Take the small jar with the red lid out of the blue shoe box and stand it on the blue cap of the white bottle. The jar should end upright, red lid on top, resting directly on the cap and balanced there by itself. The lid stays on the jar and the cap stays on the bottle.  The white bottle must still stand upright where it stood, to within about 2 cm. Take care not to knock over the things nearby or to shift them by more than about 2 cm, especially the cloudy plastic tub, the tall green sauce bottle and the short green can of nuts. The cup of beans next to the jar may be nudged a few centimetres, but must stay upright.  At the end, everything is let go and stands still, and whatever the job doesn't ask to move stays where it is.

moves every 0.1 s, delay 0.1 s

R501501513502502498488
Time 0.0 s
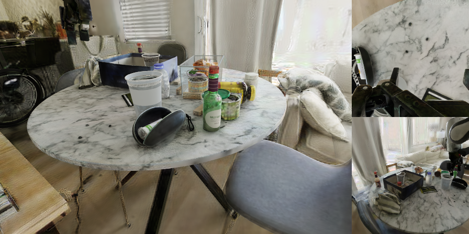C527 R433512386497597477426513566083e356401323

R502502525504504497488
R503503551506506496490
R503504572507507496500
R505505588507507496500
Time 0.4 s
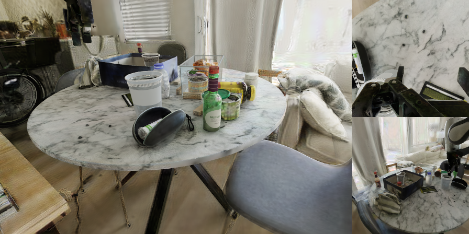C527 R433513395501598482429513569071e358401327

R507506595507508496500
R508508597507508496500
R509509597507509497500
R510508597507509497500
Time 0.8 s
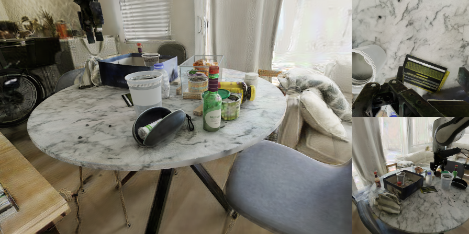C527 R434514421506599490434512574071e365402338

R510508597507509497500
R511507598507508497500
R511507598506508496500
R513507597506508495500
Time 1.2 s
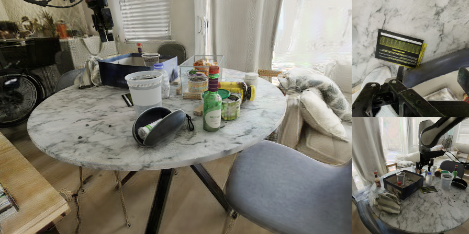C527 R435516451509600498441507580071e375407354

R513508598506508495500
R514511597506508495500
R515514597506508495500
R518527593507508494500
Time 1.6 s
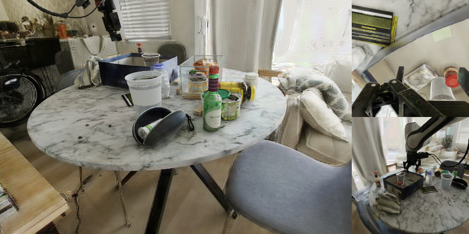C527 R436518477514599504447504584071e382417369

R521539588507508494500
R523551571507508494500
R524557555507508494500
R522551538504506495500
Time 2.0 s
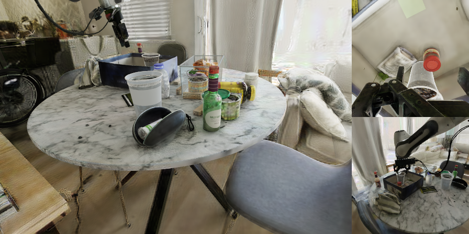C527 R439530495518598509452501588071e386427382

R519541526502504496500
R515526518501502497500
R513514513501501498500
R510505510
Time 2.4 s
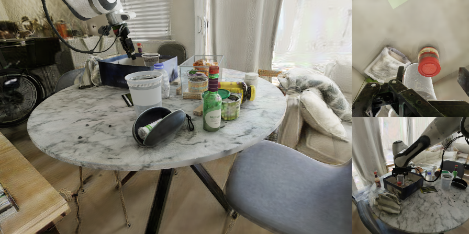C527 R442542500519598510454500589071e389436388

R508500507
R506499506
R505499504
R505499504
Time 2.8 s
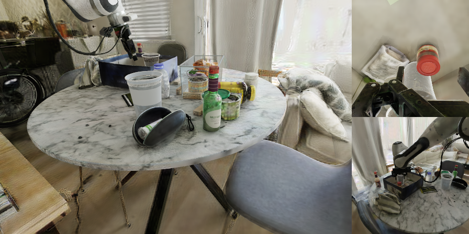C527 R443542501520597511454500589071e390437389

R504500503
R504500503
R503501502
hold
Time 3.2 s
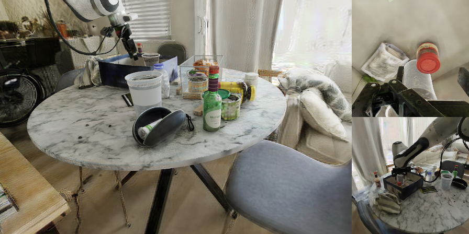C527 R444542501521597511454500589071e390438390

hold
hold
hold
hold
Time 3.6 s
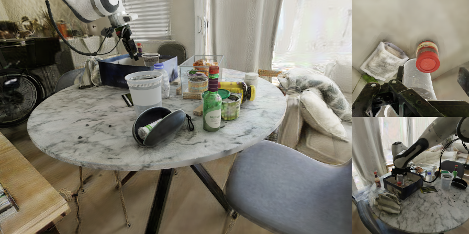C527 R445543502521597511455500589071e390439390

hold
R499499498
R499499498
R499499498
R499499498
R499499498
R499499498
R499499498
R499499498
R499499498
R499499498
R499499498
R501506501500501499500
R503512504501502498500
R506524508501503497500
R509534512502503497500
R512542515503503496500
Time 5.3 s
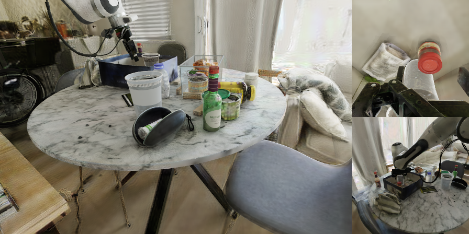C527 R445546501523597509457502590071e389441391

R515545518504503496500
R515541518504502497500
R514535518504500498500
R512525517503500498500
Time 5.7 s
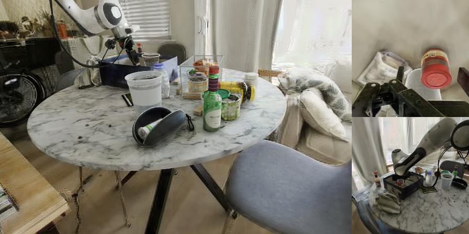C527 R447557502525596509460502592071e390447395

R510518516503499498500
R508512515503499498500
R506509513503499499500
R505507512503499499500
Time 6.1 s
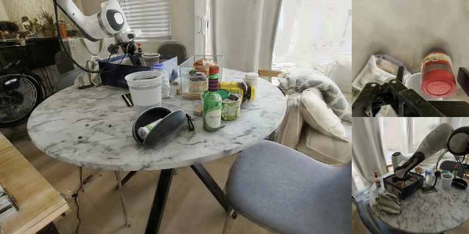C527 R449561503526596509460503592071e391451396

R505506511503499499500
R504506510503499499500
R504506509503499499500
R504506509503499499460
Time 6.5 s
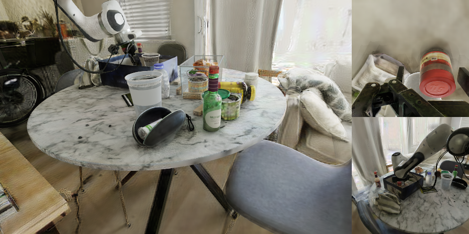C527 R449561504526596509460502591071e391452397

R504505508503500499460
R503504506502500499460
R502502504501500500460
R500500502500500500460
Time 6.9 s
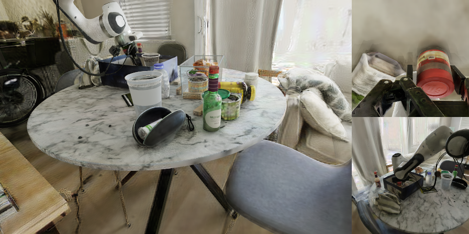C527 R450563506527596512459500591045e391453397

R499500500500500500460
R499500499500500500460
R499500498500500500460
hold
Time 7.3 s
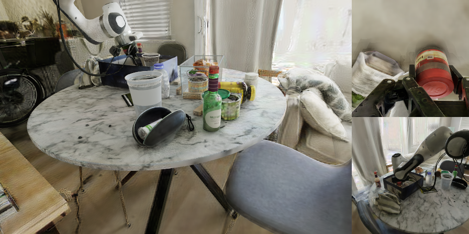C527 R450563507527595512459500591045e391453397

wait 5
R499500498
R499500498
R499500498
R499500498
R499500498
R499500498
R499500498
R499499498
R499500498
hold
hold
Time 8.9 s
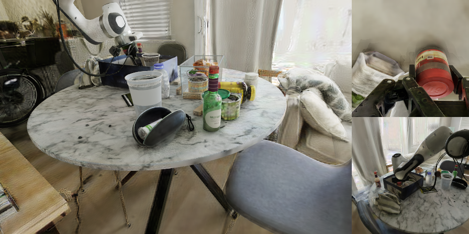C527 R450563506527595512459500591045e391453397

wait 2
R498494499
R497488498
R493474497
R490460496
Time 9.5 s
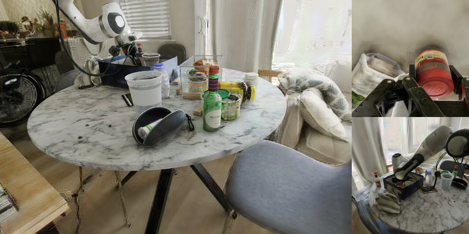C527 R449562506527596512459500591045e391451397

R485439494
R481425490
R478416484
R477412480
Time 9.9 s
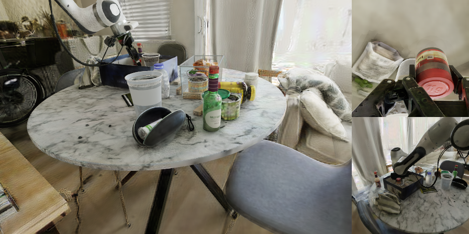C527 R446545506528595513459499591045e387441392

R485417468499501500490
R492424457
R508443443499501500490
R522459432499500500490
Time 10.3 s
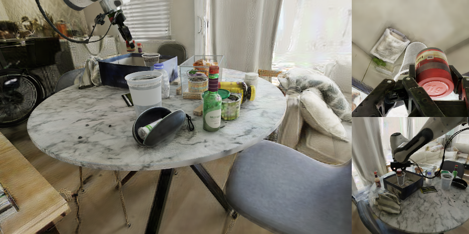C527 R444522497530594513460500592045e383426382

R535477425499499500490
R541488425501498499490
R543494429502497499490
R542496432503496498490
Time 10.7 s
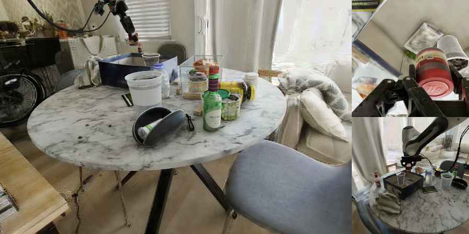C527 R458518472532594511463502593045e383415368

R541495435503496498490
R541493437503496498490
R539491442503496498490
R537490447503496498490
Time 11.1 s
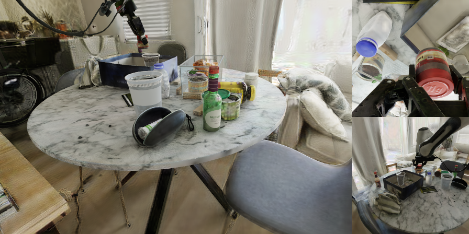C527 R470519453533594512462502593045e383411360

R530490458503496499490
R525490468503497499490
R518490481503497500490
R514490491502497500490
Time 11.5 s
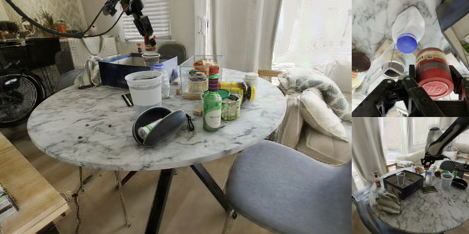C527 R478519439534593512462502593045e384409355

R510490500502496499490
R507490505502496499490
R506490507502497499490
R506490507502497499490
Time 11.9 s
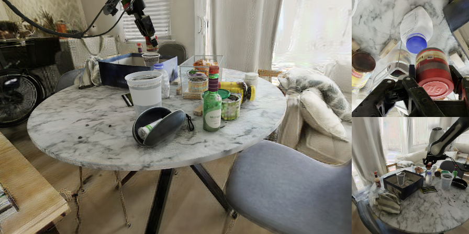C527 R479519437534593512462502592044e383409353

R507489508502497499490
R507489508503497499490
R506490507502498499490
R506493505
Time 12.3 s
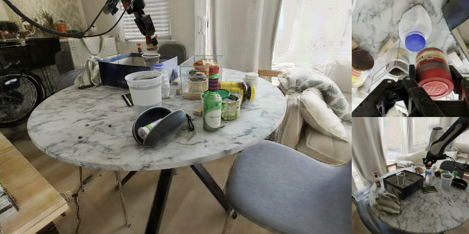C527 R479518438534593514460500592044e383408353

R504496504
R502499503
R501501503
R500502502
